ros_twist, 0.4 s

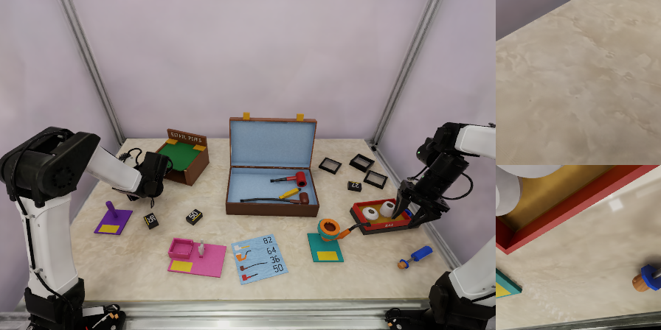R 220 -391 117, -21 34 -92, -49 -85 -20, 39. L 436 405 40, 62 61 -49, 71 -70 3, 56. Camera -172 28 638, 76 -1 -65, -1 -100 1

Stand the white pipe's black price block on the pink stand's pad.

right_twist: {linear: {x: -0.047, y: -0.053, z: -0.017}, angular: {x: -0.15, y: 0.09, z: -0.62}}
right_gripper: {position: 0.045}
left_twist: {linear: {x: -0.001, y: 0.003, z: -0.005}, angular: {x: -0.47, y: 0.50, z: 0.00}}
left_gripper: {position: 0.057}
